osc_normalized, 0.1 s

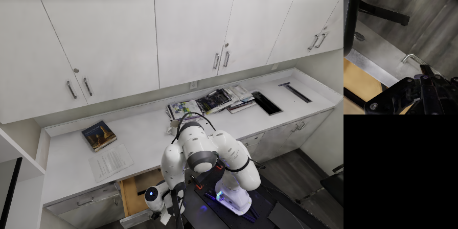R 210 378 -56, -3 -10 -99, -26 96 -8, 1. Camera -100 558 1185, 53 -47 -71, -67 -75 0

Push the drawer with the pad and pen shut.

[0.034, -0.011, 0.003, -0.005, -0.014, -0.006, 0.99]
